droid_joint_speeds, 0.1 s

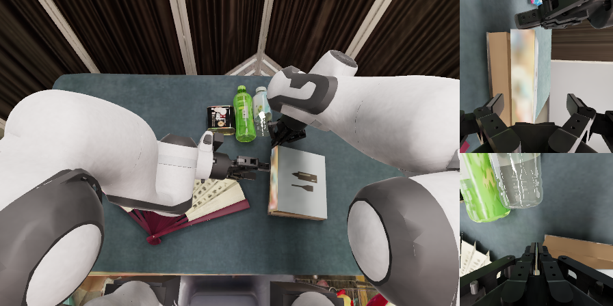R joints 10 20 -4 -125 26 130 -57, 496 -137 81, -23 29 -93, -5 -96 -29, 3. L joints -7 17 -13 -145 -102 119 27, 383 -84 114, 3 -94 -34, 1 -34 94, 84. Camera 147 -4 846, 37 1 -93, 6 -100 1

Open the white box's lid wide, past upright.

[-0.30, -0.06, 0.01, 0.06, 0.39, -0.43, -0.52, 1.00, -0.13, 0.05, -0.13, 0.07, -0.24, 0.12, 0.02, 0.01]
